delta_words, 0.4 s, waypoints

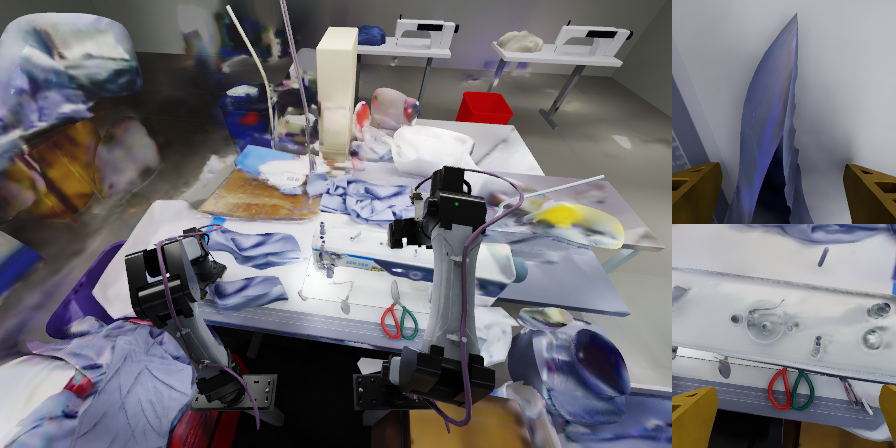R 202 509 401, 1 88 47, 100 -1 1, 93. L -425 813 436, -15 99 6, 38 0 93, 69. Camera 828, 0 75 66, 100 -1 0

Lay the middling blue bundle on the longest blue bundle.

L right 10 up 30 near 5 tipnear 1 close 40
